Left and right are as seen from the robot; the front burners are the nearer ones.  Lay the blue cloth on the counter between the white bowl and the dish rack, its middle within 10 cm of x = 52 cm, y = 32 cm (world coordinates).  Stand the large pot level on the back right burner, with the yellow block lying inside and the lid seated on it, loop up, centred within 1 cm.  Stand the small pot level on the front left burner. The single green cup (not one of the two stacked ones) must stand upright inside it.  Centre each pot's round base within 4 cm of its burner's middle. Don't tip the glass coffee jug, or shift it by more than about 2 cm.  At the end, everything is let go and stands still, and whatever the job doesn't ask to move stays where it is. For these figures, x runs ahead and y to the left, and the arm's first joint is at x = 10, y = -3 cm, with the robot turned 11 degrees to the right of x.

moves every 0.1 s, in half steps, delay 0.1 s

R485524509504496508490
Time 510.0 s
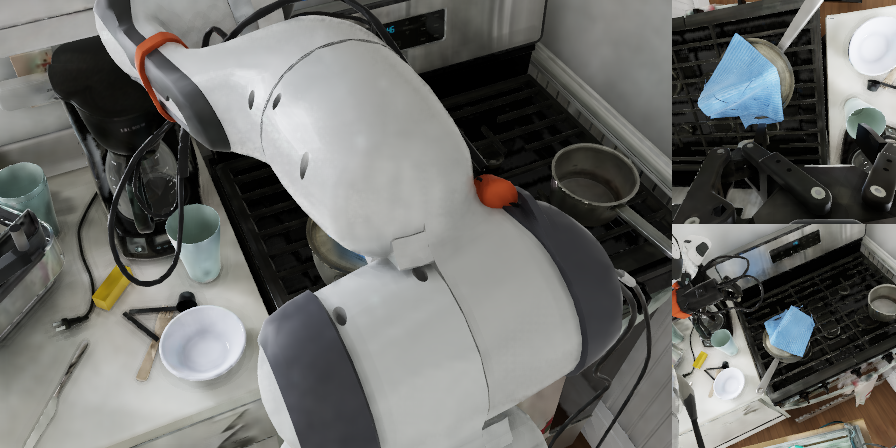C549 R480653421516599506405517473087e517588307

R470550520506492515490
R462562524508488519492
R456574524507486523489
R453578525509484525488
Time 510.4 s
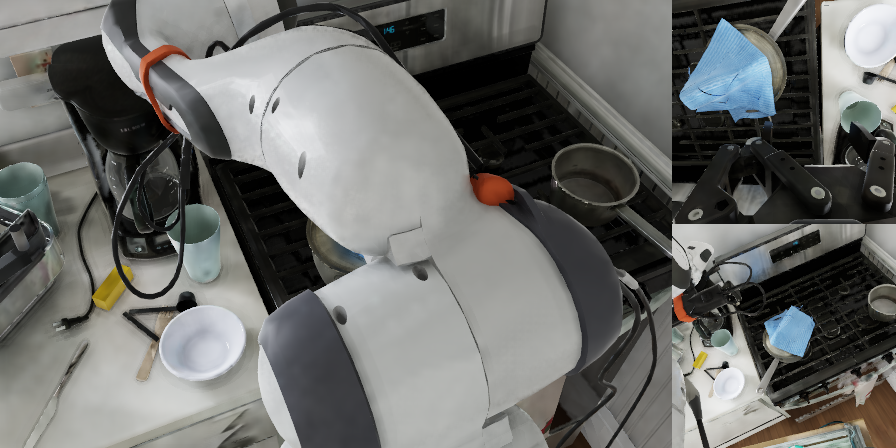C549 R476659424510599510405513471076e517588307

R452580526509484527491
R461564521509486522500
R461564521509486525487
R456566524510484526487
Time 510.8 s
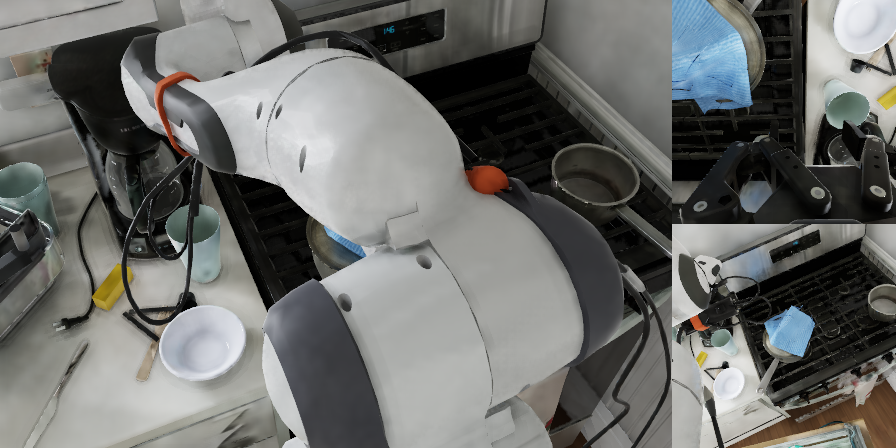C549 R470671428498599515406504465064e517588309

R451574528511482529490
R463560519509486522500
R464564520507488520492
R462564524507488520492
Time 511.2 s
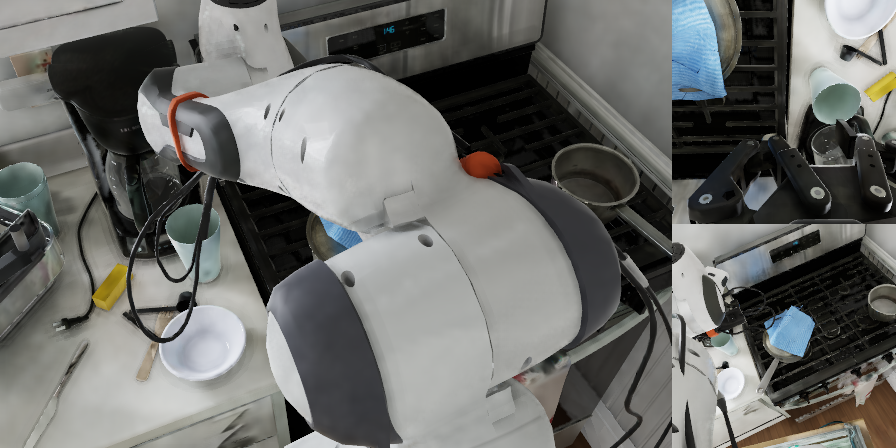C549 R464681431486597519409495459053e518588312

R460566525509488522492
R467566523506490515500
R474560520504494508500
R478550519502496504500
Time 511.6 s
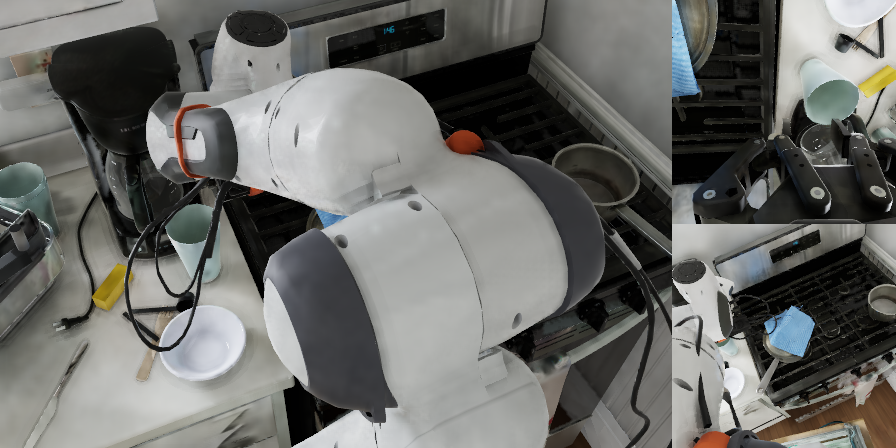C549 R459690434477595522412489455044e517587318

R481538515
R483530515
R486524512
R487520513
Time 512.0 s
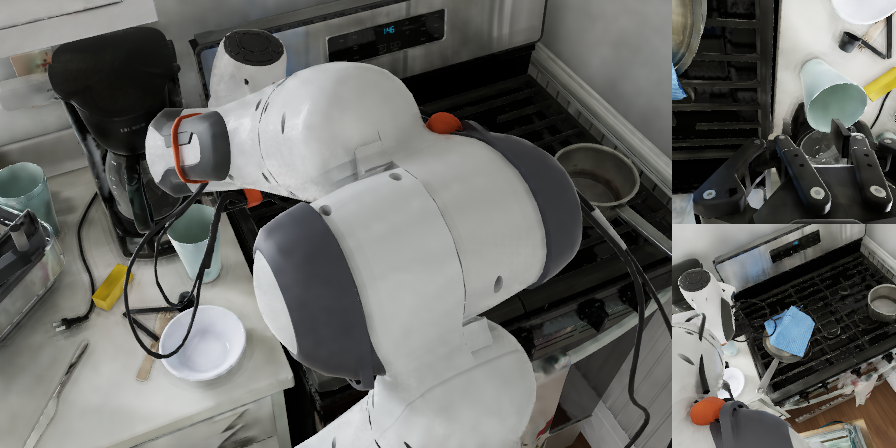C549 R457697436477595522412489454044e515587323

R489516511
R489516511
R487516510
R487512510
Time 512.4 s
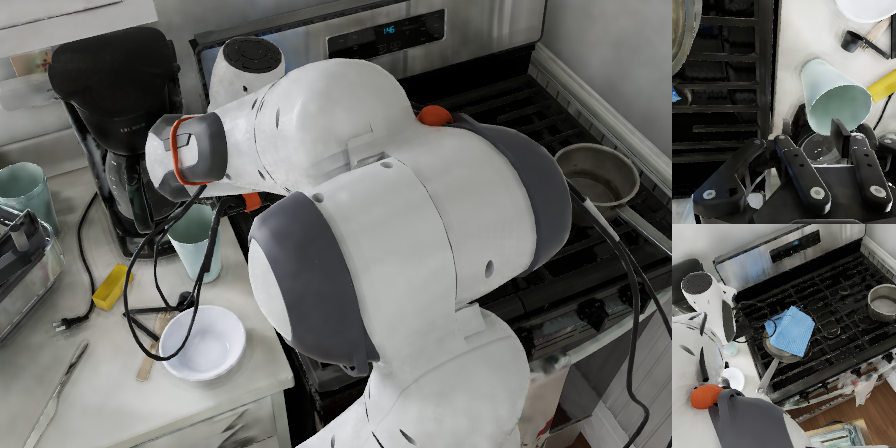C549 R456700437477595522412489454044e514588325

R488508509
R491502508
R492498507
R492496507
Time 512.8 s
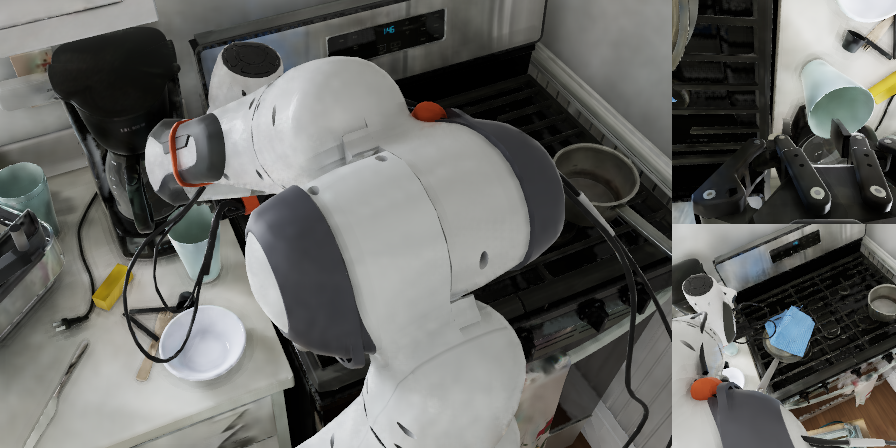C549 R456701437477595522412489454044e513588327

R495496506
R495498506
R498500506
R499500504
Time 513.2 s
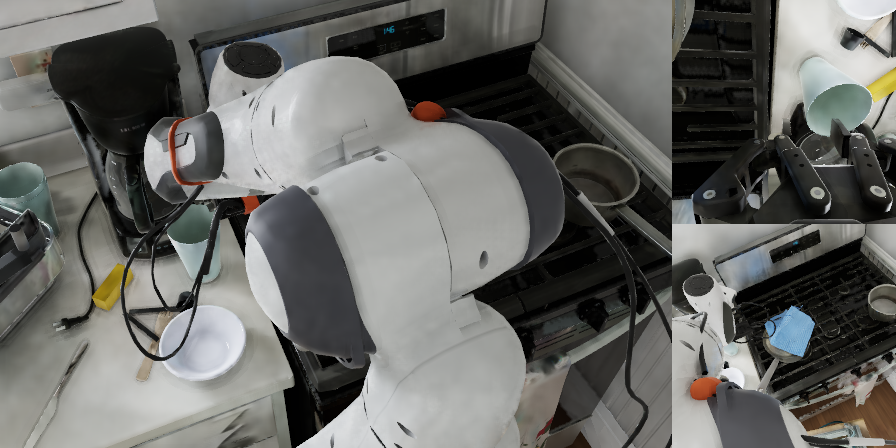C549 R455701437475594522412488453044e513588327

hold
hold
hold
hold
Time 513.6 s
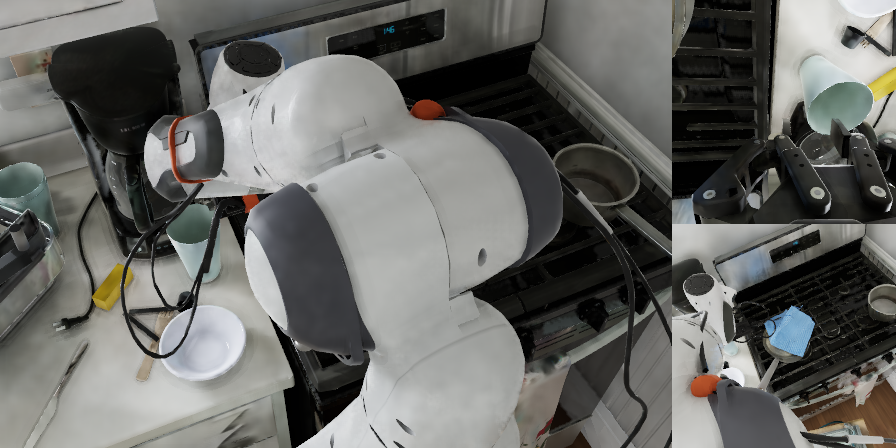C549 R455701438475594522412488453044e513588327

hold
R488526506500500500493
R477552513500500500493
R470578520500500500495
R467594523
R472590524
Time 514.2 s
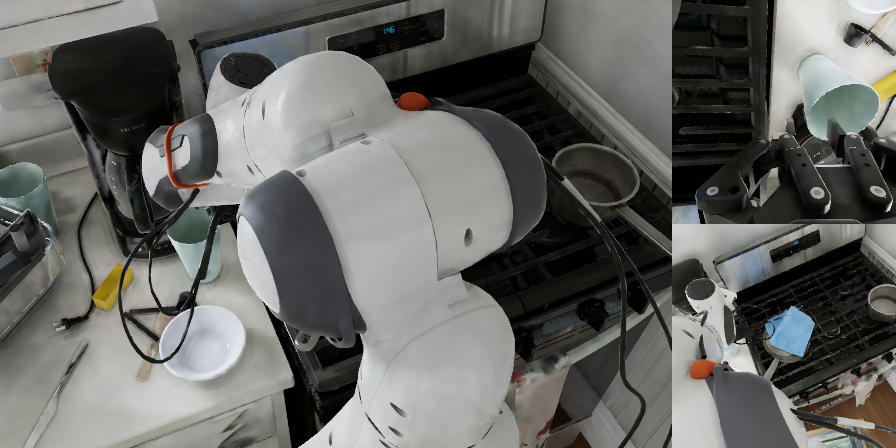C549 R453707439475594522412488453037e511589332

R475578523
R482548517
R486522512
R491502505
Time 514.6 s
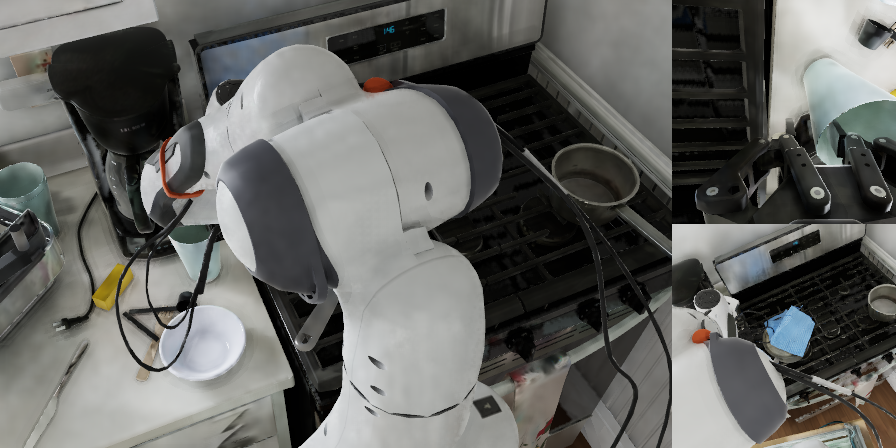C549 R450719442476595522412488453037e506591342

R492494501
R494492498
R495494496
R495496496500500500462
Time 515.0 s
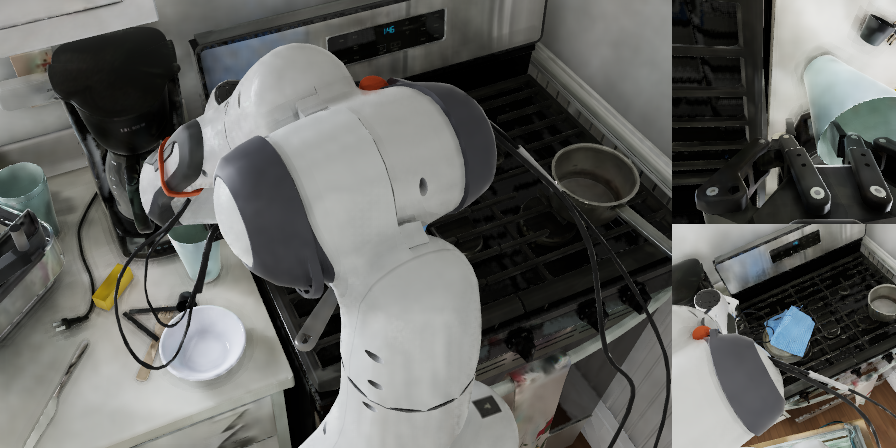C549 R449719442475594522412488453037e506592343

R500496497500500500462
R503496500500500500464
R506496499500500500475
R506496499500500500485
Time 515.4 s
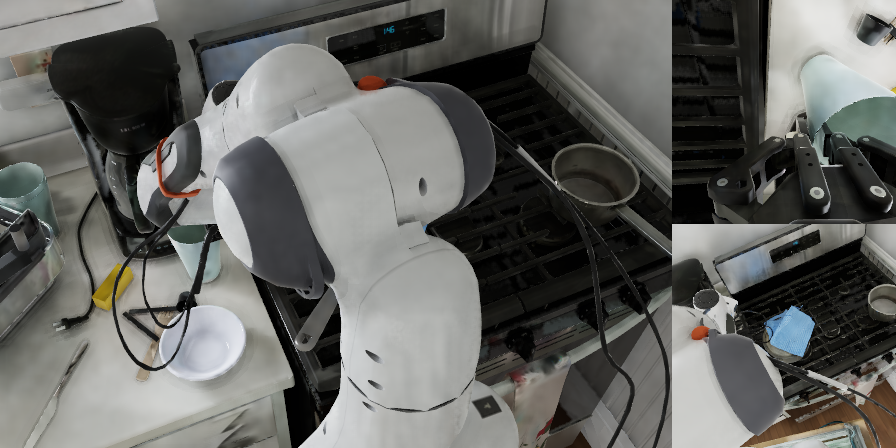C549 R448719442475594522413488453010e505592343

R504498498500500500494
R504498498500500500494
R502498497500500500494
hold
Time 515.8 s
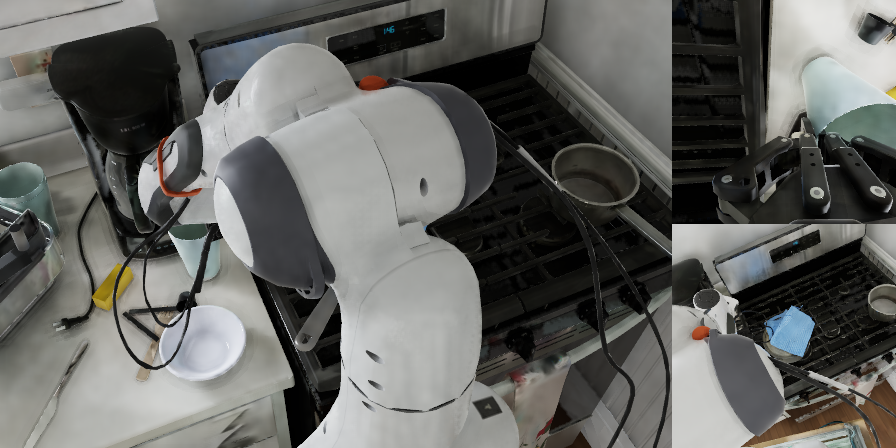C549 R449719442475594522412488453006e506592343

hold
R501500496
R501502496
R505486496
R508470499
R519448505
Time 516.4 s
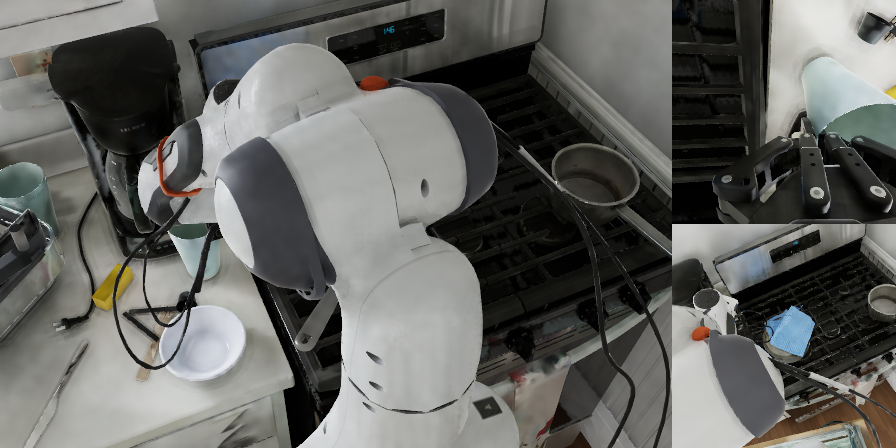C549 R449718443475594522412488453006e506592342

R531432509
R549424518
R563420526
R551444522
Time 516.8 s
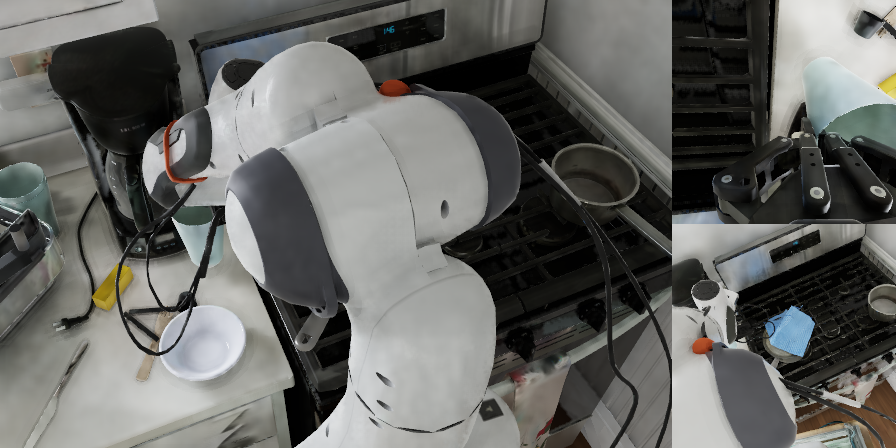C549 R453709444474594523412487453006e509590337

R533468516
R513490510
R502500507
R501504506
